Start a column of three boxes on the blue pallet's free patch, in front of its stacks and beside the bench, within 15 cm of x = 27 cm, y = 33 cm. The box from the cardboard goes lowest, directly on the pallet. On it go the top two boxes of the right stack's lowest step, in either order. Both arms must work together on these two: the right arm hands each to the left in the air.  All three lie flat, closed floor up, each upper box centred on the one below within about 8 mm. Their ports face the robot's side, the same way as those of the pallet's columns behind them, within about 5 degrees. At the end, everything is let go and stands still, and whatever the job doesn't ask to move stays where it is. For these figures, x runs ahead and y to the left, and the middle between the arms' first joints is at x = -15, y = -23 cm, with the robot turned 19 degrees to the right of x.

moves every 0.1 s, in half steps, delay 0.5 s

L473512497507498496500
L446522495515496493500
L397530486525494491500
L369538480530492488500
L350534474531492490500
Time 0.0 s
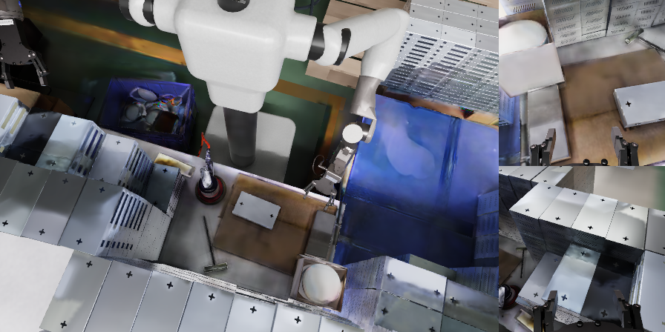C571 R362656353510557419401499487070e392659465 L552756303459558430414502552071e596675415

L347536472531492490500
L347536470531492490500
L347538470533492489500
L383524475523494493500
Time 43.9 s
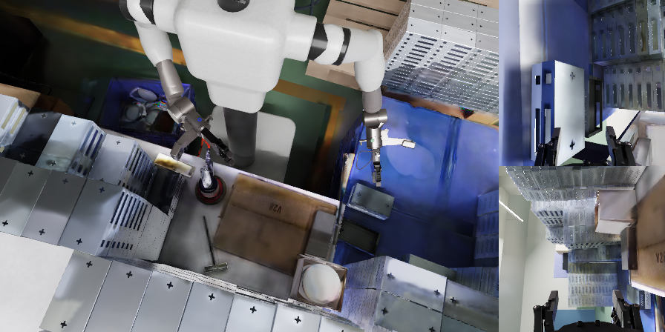C571 R481739336570500428500600500069e409699448 L626794333512547413481415451057e587689412

L505496505
L503500504
L503502504
L503502504
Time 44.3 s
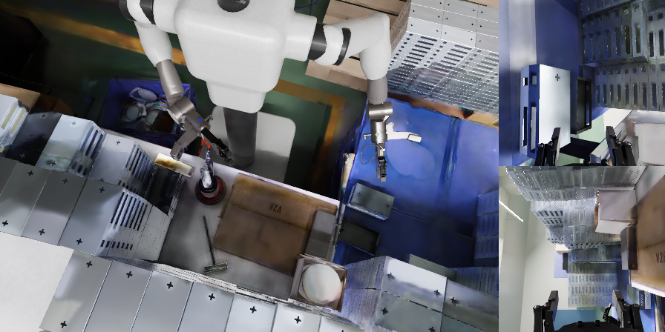C571 R481739336570500428500600500069e409699448 L626785334512547413481415451057e588682418

L505502505
L503502504
hold
hold
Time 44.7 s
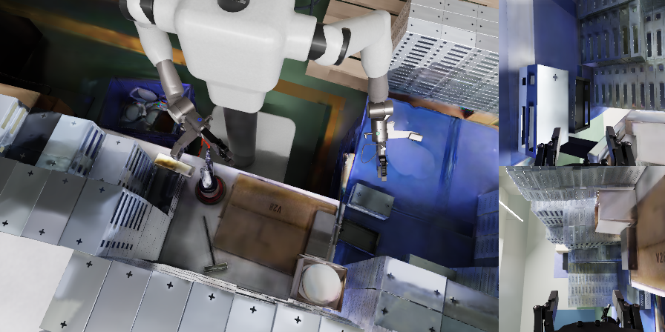C571 R481739336570500428500600500069e409699448 L626784334512547413480415451057e589681419

hold
L499504486512500498475
L496506472521502494475
L488502441532506487484
L485510427544508485500
L480504412546510485500
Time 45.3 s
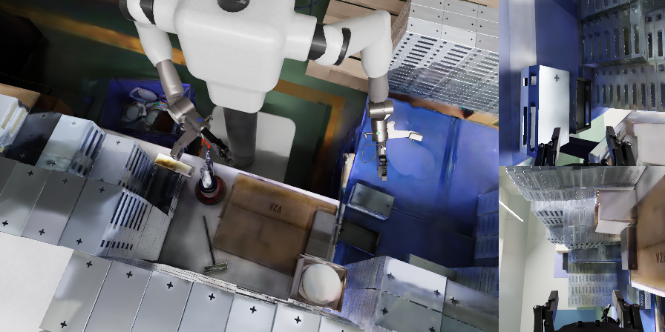C571 R481739336570500428500600500069e409699448 L627784334512548413481415451057e589680419

L480504412548510484500
L477510407546510485500
L476514403546510485500
L478536400542508487500
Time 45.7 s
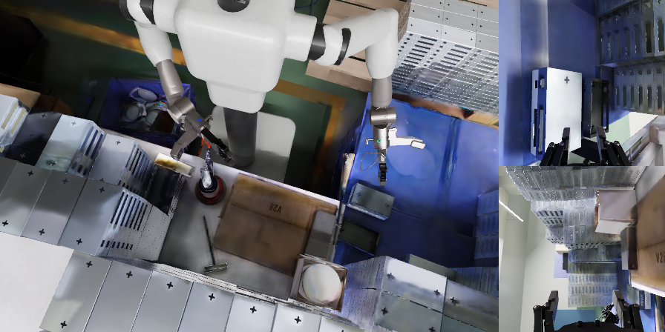C571 R481739336570500428500600500069e409699448 L626788327516568428474433431033e594677414

L480552392536508488500
L482558404533506489500
L483554406526506489500
L486540431519502492500
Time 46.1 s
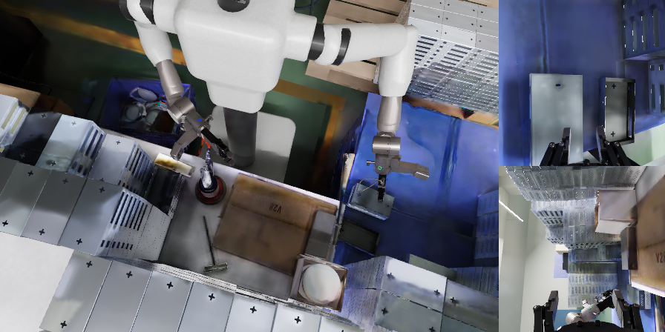C571 R481739336570500428500600500069e409699448 L624792313523588458464468412033e602679397

L486524450510500498500
L495510475
L496502491
hold
